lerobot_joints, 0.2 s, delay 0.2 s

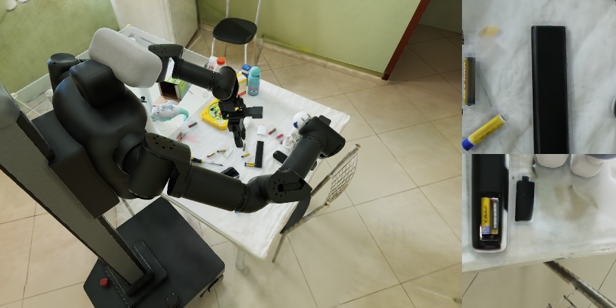R joints -58 -40 40 -66 -78 79 -22, 573 -329 106, 31 6 -95, 12 -99 -2, 47. L joints 102 176 82 -55 83 59 2, 513 -35 31, 15 -21 -97, -80 -60 0, 51. Camera -128 -625 1090, 42 44 -80, 73 -68 1
{"right_j1.pos": -58.3, "right_j2.pos": -39.6, "right_j3.pos": 39.9, "right_j4.pos": -66.3, "right_j5.pos": -78.3, "right_j6.pos": 78.8, "right_j7.pos": -22.1, "right_grip.pos": 50, "left_j1.pos": 101.5, "left_j2.pos": 175.5, "left_j3.pos": 82.0, "left_j4.pos": -54.7, "left_j5.pos": 83.5, "left_j6.pos": 59.1, "left_j7.pos": 1.6, "left_grip.pos": 55}

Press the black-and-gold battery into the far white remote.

{"right_j1.pos": -58.3, "right_j2.pos": -39.6, "right_j3.pos": 39.9, "right_j4.pos": -66.3, "right_j5.pos": -78.3, "right_j6.pos": 78.8, "right_j7.pos": -22.1, "right_grip.pos": 51, "left_j1.pos": 102.1, "left_j2.pos": 176.8, "left_j3.pos": 81.6, "left_j4.pos": -53.0, "left_j5.pos": 82.8, "left_j6.pos": 58.4, "left_j7.pos": 0.9, "left_grip.pos": 56}
